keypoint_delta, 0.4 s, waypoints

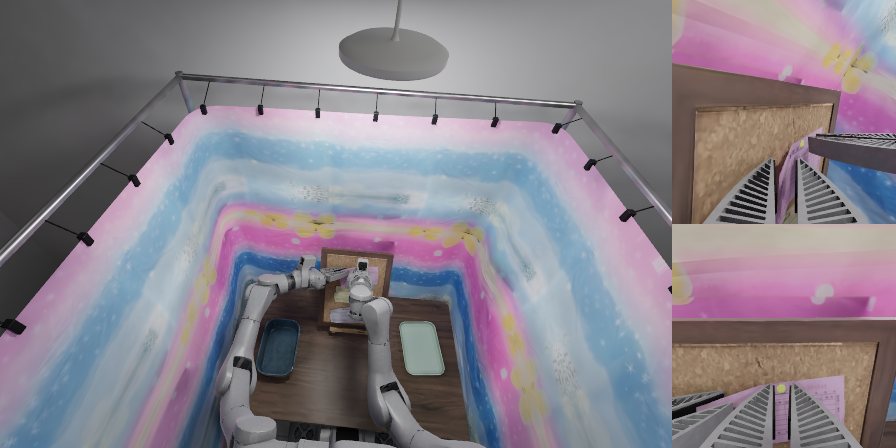R 138 1094 723, 11 63 77, 99 -2 -13, 14. L 69 1114 728, 86 30 41, 50 -46 -73, 20. Camera 1460, 2 75 67, 100 -3 0

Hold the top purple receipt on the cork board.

R500500500496500500505500499 L494498521503504483517504466
